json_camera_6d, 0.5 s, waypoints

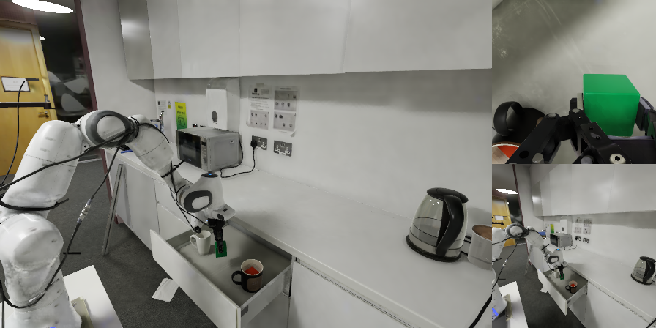R -114 367 1059, 9 95 30, -19 -28 94, 51. Camera 578, 1 -95 -30
{"arm": {"position": [-0.114, 0.367, 1.059], "rotation": [-0.977, 0.141, -0.160, -0.195, -0.281, 0.940], "gripper": 0.051}}

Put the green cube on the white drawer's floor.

{"arm": {"position": [-0.114, 0.415, 1.076], "rotation": [-0.982, 0.135, -0.135, -0.170, -0.291, 0.942], "gripper": 0.010}}
